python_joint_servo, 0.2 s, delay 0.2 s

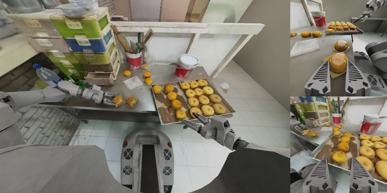R joints -135 -23 35 -145 25 -9 24, 263 -268 82, 72 37 -59, 46 -89 0, 96. L joints -1 74 93 -65 -53 -35 -65, 433 275 24, 11 -80 -59, -99 -13 0, 70. Base. Head 0 54. Camera 48 25 612, 59 1 -81, 1 -100 0
right.servo_j([-2.358, -0.406, 0.612, -2.525, 0.440, -0.158, 0.428])
right.gripper.move(0.096)
left.servo_j([-0.015, 1.288, 1.630, -1.138, -0.931, -0.607, -1.129])
left.gripper.move(0.070)
base.move(0.000, 0.000, 0.000)
head.move(0.000, 0.950)

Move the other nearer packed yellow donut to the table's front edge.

right.gripper.move(0.098)
left.servo_j([-0.014, 1.288, 1.630, -1.139, -0.931, -0.608, -1.129])
left.gripper.move(0.093)
head.move(0.000, 0.948)
